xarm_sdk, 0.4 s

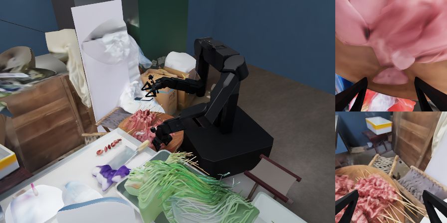R 445 -233 206, 94 1 -35, 1 -100 0, 99. L 458 166 15, 4 -10 -99, -92 -40 0, 74. Camera 843 1303 1116, -29 -77 -56, -94 35 0
right.set_servo_cartesian([445.2, -232.9, 205.7, -179.6, -69.3, -0.1])
right.set_gripper_position(843)
left.set_servo_cartesian([457.5, 166.1, 15.1, 180.0, -6.4, -66.3])
left.set_gripper_position(630)

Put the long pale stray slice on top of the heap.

left.set_servo_cartesian([456.5, 168.4, 7.6, 179.8, -6.0, -65.5])
left.set_gripper_position(520)
